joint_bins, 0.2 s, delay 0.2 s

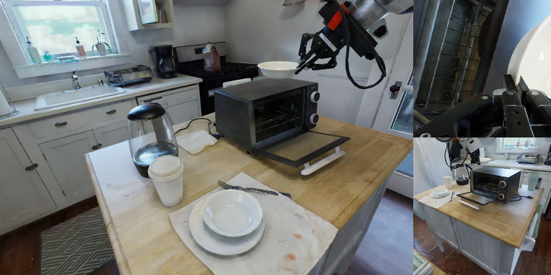R joints -6 0 -8 -130 57 161 14, 627 -154 288, 66 12 -74, 72 17 68, 5. Camera 298 463 407, 71 -53 -46, -63 -78 -7

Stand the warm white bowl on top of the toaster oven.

127 137 131 133 135 131 121 0
